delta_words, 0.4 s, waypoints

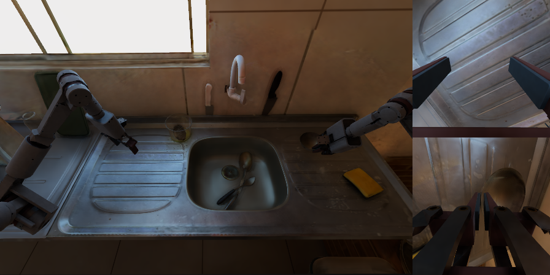R 411 567 485, 0 90 44, 0 -44 90, 5. L -298 545 478, 9 98 18, 88 1 -48, 78. Base. Head 0 46. Camera 648, -1 72 70, 100 1 0

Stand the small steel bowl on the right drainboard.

R right 3 down 2 near 3 tipaway 0 close 5 E500500
